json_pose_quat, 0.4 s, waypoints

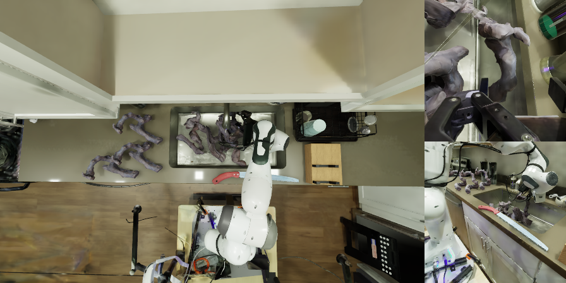R 670 -19 42, 46 68 -57, 77 2 64, 71. Camera 420 54 1150, 9 6 -99, 5 -100 -6
{"arm": {"position": [0.670, -0.019, 0.042], "rotation": [0.018, -0.529, -0.712, -0.461], "gripper": 0.071}}

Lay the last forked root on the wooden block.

{"arm": {"position": [0.676, -0.017, 0.029], "rotation": [0.021, -0.542, -0.709, -0.451], "gripper": 0.070}}
